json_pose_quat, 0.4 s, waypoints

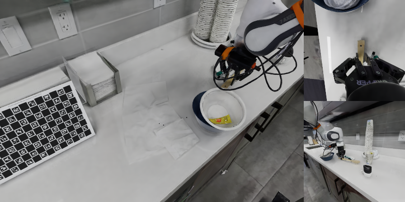R 550 -53 30, -1 2 -100, 99 15 0, 29. Camera 262 607 590, 52 -43 -74, -62 -79 2
{"arm": {"position": [0.550, -0.053, 0.030], "rotation": [0.007, -0.651, -0.759, -0.004], "gripper": 0.029}}

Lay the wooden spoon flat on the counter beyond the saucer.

{"arm": {"position": [0.550, -0.057, 0.031], "rotation": [0.002, -0.646, -0.763, 0.000], "gripper": 0.000}}
